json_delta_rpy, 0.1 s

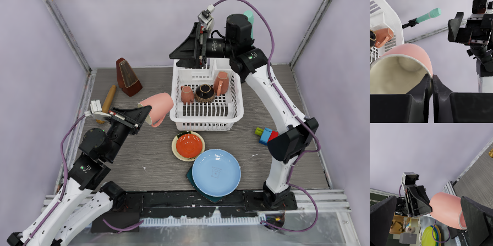R 347 46 454, 17 98 -7, 50 -15 -85, 88. L 224 148 364, 91 -40 7, -20 -30 93, 5. Camera -176 16 958, 50 1 -87, -1 -100 -2

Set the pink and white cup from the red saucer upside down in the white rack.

{"right": {"rotation": {"roll": 0.0, "pitch": 0.1, "yaw": -0.1}, "grip": 1.00}, "left": {"position": {"x": 6.8, "y": 4.6, "z": 10.5}, "rotation": {"roll": -8.8, "pitch": -1.2, "yaw": 0.5}, "grip": 0.00}}
